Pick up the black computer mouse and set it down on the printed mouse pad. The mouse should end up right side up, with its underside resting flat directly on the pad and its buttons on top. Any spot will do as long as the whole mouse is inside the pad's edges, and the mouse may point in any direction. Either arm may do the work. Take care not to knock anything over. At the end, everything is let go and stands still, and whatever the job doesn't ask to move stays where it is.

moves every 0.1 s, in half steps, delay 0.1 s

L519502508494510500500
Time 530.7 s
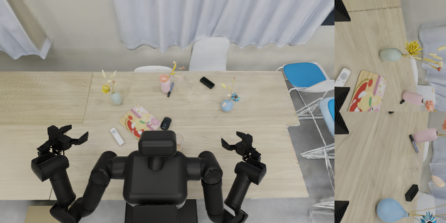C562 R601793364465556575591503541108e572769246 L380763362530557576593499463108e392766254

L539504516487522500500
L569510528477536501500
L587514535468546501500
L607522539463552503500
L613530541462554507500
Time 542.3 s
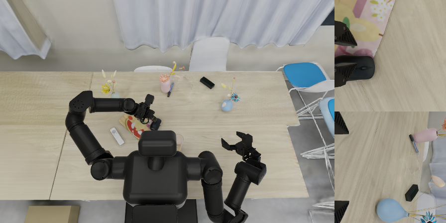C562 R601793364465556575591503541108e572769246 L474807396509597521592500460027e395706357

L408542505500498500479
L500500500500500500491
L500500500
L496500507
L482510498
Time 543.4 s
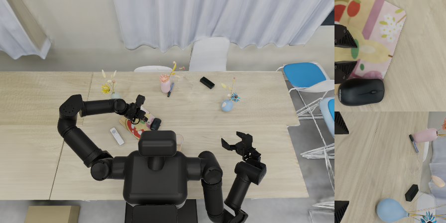C562 R601793364465556575591503541108e572769246 L463808396509597521592500460030e387706351

L578478464501504498540
L573494466500502500540
L556506469498502499540
L538510480500502500535
L518506491500500500523
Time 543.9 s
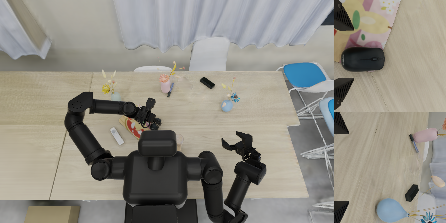C562 R601793364465556575591503541108e572769246 L480805388510597521591500459090e395705357

L506502494500500500512
hold
hold
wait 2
L503512505
L505526510
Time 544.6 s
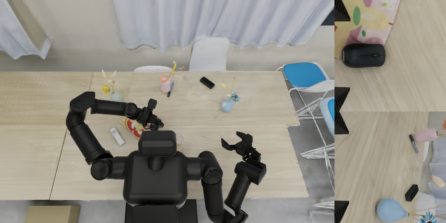C562 R601793364465556575591503541108e572769246 L481806387509597521591500459108e397706358

L509548513498496499500
L506564514
L505564510
L504556508
L503538505
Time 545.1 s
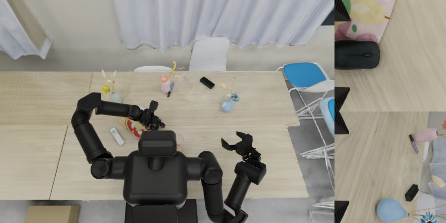C562 R601793364465556575591503541108e572769246 L483818391510597521592500460108e401712361

L499526504
L499512502
L500506500
hold
hold
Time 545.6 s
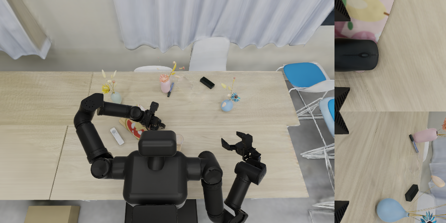C562 R601793364465556575591503541108e572769246 L483822392509597521592500461108e402715362

L500500500500498500460
L500500500500498500460
L499502497500500500460
L499502497500500500460
L498500499500500500460
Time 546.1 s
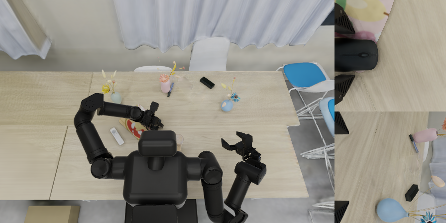C562 R601793364465556575591503541108e572769246 L483822392509597521592500461069e402715362

L500500500500500500460
L500500500500500500460
L499500502500500500460
L499500502500500500460
L496482501
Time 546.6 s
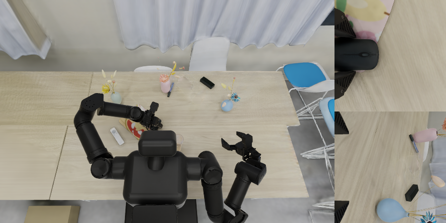C562 R601793364465556575591503541108e572769246 L483822392509597521592500461061e402714362

L491464501499498502490
L470446510
L454436515
L425454521
L406476521
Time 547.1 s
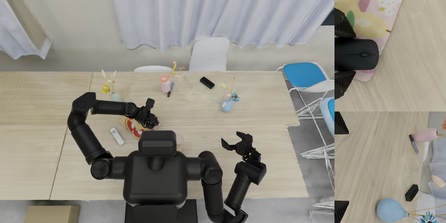C562 R601793364465556575591503541108e572769246 L475812393508598520592500462061e395709358

L406510519
L424528516
L449540509
L465542504
L483536501
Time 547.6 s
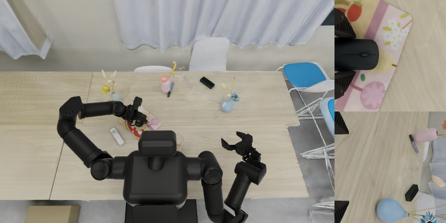C562 R601793364465556575591503541108e572769246 L456817397508597521592500461061e384709350

L491528501
L497518501
L500514500
L499506502
hold
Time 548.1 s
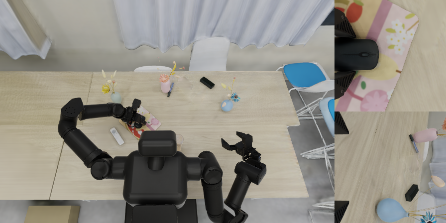C562 R601793364465556575591503541108e572769246 L454822397508598521592500462061e384712350

hold
hold
L502500501500500500540
L502500501500500500540
L500488500500500500540
L499476497500500500528
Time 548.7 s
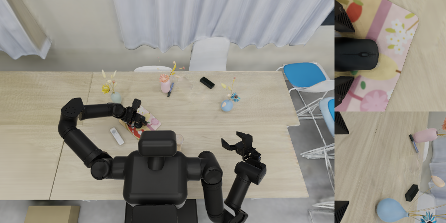C562 R601793364465556575591503541108e572769246 L454822397508598520592500462087e384712350

L496446492502500501514
L497422489503500499506
L499412489
L495412488
L497432491
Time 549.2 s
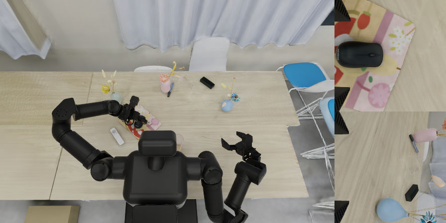C562 R601793364465556575591503541108e572769246 L453807394509598520593500462108e379706345

L499450496
L499476496
L502490501
hold
hold
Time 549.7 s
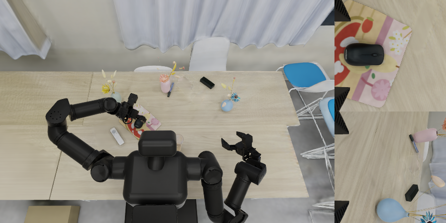C562 R601793364465556575591503541108e572769246 L453799393509597521593500462108e377703341

hold
hold
hold
hold
hold
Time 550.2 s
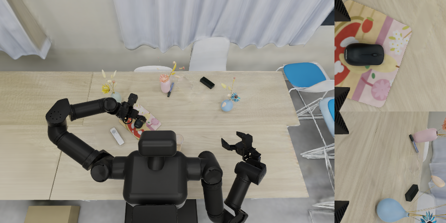C562 R601793364465556575591503541108e572769246 L453799393509597521593500462108e377703341

hold
hold
hold
hold
hold
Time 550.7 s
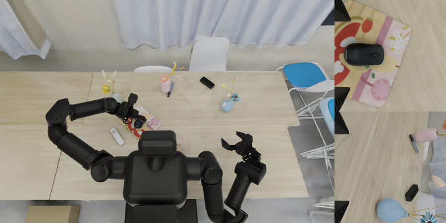C562 R601793364465556575591503541108e572769246 L453799393509597521592500462108e377703341

done
